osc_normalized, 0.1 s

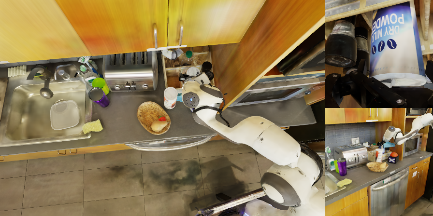R 830 109 167, 60 -39 -70, 55 84 0, 87. Camera 435 425 1095, 28 -9 -96, -33 -95 -1

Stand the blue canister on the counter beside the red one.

[0.002, -0.001, 0.000, 0.000, 0.000, 0.000, -1.00]
